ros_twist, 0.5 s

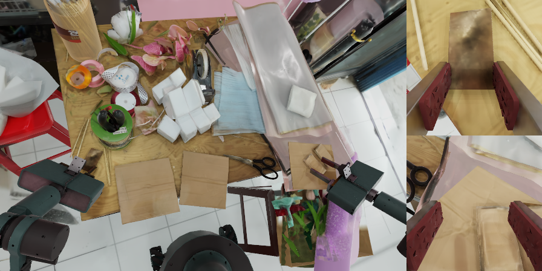R 385 -320 74, 70 33 -63, 42 -91 -1, 50. L 539 348 15, 41 -31 -86, -59 -80 0, 30. Camera 407 221 721, 21 -28 -94, -24 -94 23

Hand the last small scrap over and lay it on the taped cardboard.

right_twist: {linear: {x: 0.000, y: 0.000, z: 0.000}, angular: {x: 0.00, y: 0.00, z: 0.00}}
right_gripper: {position: 0.050}
left_twist: {linear: {x: -0.022, y: -0.017, z: 0.037}, angular: {x: 0.01, y: 0.01, z: -0.13}}
left_gripper: {position: 0.019}
